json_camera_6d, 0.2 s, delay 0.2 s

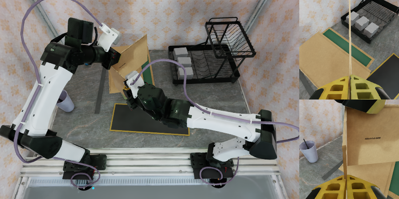R -88 -46 640, -65 -47 60, 73 -59 33, 2. L -125 -175 650, 53 -20 82, 74 58 -33, 2. Camera 854, 0 -49 -87
{"right": {"position": [-0.088, -0.046, 0.640], "rotation": [-0.200, -0.653, -0.730, 0.734, -0.594, 0.330], "gripper": 0.002}, "left": {"position": [-0.125, -0.175, 0.650], "rotation": [0.415, -0.785, -0.460, 0.742, 0.584, -0.329], "gripper": 0.002}}

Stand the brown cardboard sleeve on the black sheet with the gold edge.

{"right": {"position": [-0.085, -0.047, 0.640], "rotation": [-0.198, -0.657, -0.727, 0.738, -0.589, 0.331], "gripper": 0.000}, "left": {"position": [-0.124, -0.174, 0.653], "rotation": [0.416, -0.791, -0.449, 0.740, 0.581, -0.339], "gripper": 0.000}}
